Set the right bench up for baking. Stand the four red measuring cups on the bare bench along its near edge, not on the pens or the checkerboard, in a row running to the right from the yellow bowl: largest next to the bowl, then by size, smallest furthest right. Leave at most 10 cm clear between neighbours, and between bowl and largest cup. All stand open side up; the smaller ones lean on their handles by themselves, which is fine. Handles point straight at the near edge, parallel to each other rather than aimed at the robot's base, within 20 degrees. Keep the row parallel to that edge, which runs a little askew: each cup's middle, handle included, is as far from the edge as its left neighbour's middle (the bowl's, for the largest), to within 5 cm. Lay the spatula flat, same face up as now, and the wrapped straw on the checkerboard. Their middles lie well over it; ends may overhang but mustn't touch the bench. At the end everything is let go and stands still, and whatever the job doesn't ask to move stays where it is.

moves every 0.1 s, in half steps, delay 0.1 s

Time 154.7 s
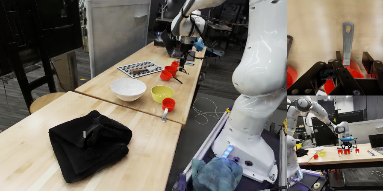C532 R572607507500600498464499407042e580479407

R499526517
R497520518504500501460
R497514518504500501460
R496514516504500501461
R496514516504500501471
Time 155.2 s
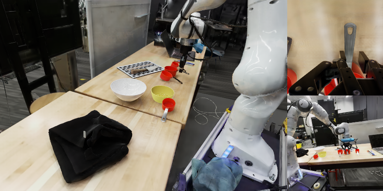C532 R572609508501600500464500407018e579480408

R497514511502500501480
R498512509502500499485
R500512506500500500485
R499510504500500500485
R499508502
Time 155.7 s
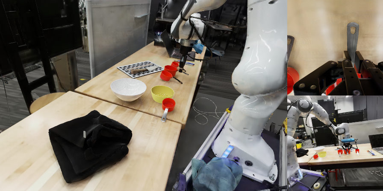C532 R572610509500600501464501407015e580481408

R497508503
R497508503
R499508502
R499468502
R499426502
R495382497
R496344485
R500364479
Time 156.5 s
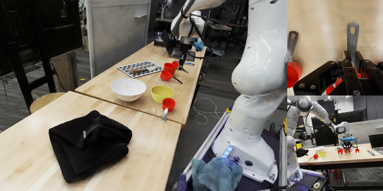C532 R570602511498600502465501406015e581479406

R505402476496502495490
R512446476496504493490
R515476479495504491490
R515488479493504491490
R513488482494504493490
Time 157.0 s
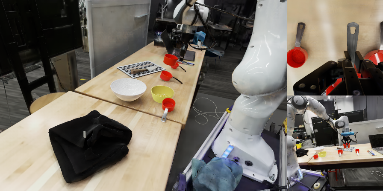C532 R570591509498600502466501406015e584475401

R510486485496504495490
R506486492
R503486495
R501490496
R499494498
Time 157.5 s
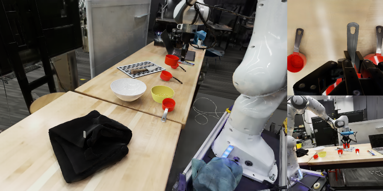C532 R571590508500600500464500407015e584474400

hold
hold
R499504498
R499504498
hold
hold
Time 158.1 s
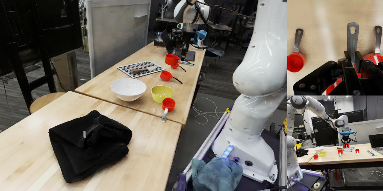C532 R571590507500600500464500407015e584474399

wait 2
R488496474
R476494446
R470492434
R466494418
R465500414
